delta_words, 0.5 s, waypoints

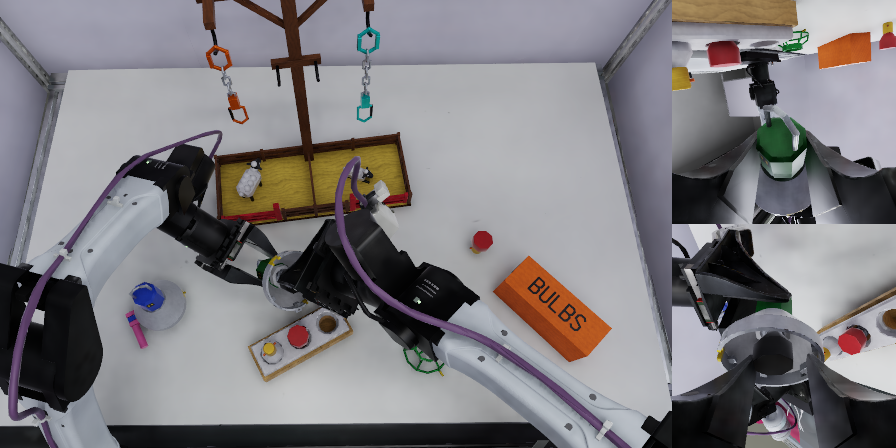R -63 715 197, -57 71 41, 68 69 -26, 45. L -111 766 226, 70 64 -30, 47 -11 87, 36. Camera 899, -2 93 37, 100 2 0

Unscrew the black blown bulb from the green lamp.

R right 4 up 10 near 4 tipaway 1 open 1 L left 4 down 5 away 2 tipaway 1 tipleft 2 close 36
